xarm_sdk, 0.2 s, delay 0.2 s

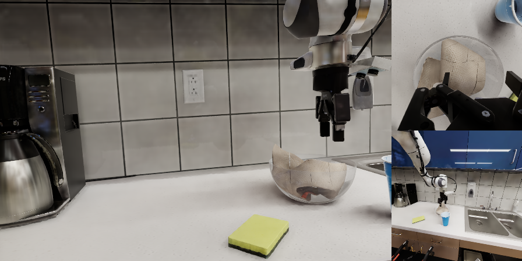R 551 -77 149, -1 0 -100, -94 33 1, 86. Camera 13 335 247, 98 -16 -10, -17 -98 -5
arm.set_servo_cartesian([551.2, -77.3, 148.7, 179.3, -0.5, -109.3])
arm.set_gripper_position(844)

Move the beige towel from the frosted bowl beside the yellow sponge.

arm.set_servo_cartesian([578.6, -90.2, 130.4, 180.1, -0.1, -105.9])
arm.set_gripper_position(850)
